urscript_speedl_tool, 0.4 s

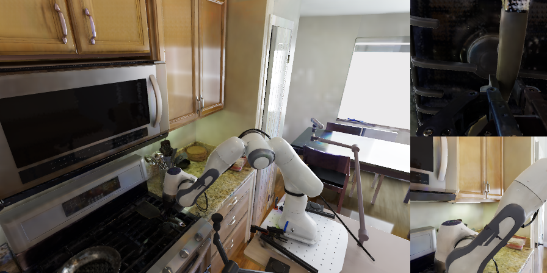R -218 913 980, -18 98 10, -48 0 -88, 22. Camera 985, 0 38 92, 100 0 0

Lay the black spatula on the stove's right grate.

speedl(in_tool([-0.035, 0.096, 0.014, 0.00, 0.00, 0.00]), a=5)
rq_move(254)
